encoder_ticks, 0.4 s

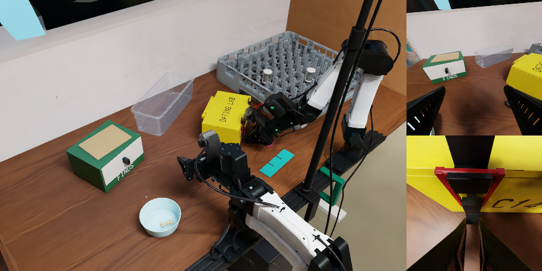R joints 42 91 24 23 5 4, 278 -32 34, 60 41 -69, 56 -83 1, 18. L joints -3 1 0 -9 -1 1, 242 245 159, 99 -1 -16, -2 -100 -6, 96. Camera -356 698 881, 58 -48 -66, -63 -77 0
2526,3080,2324,2312,2100,2089,18,2014,2064,2050,1945,2033,2063,96

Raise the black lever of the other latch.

2516,3076,2497,1993,2079,2086,12,2014,2064,2050,1945,2033,2063,96
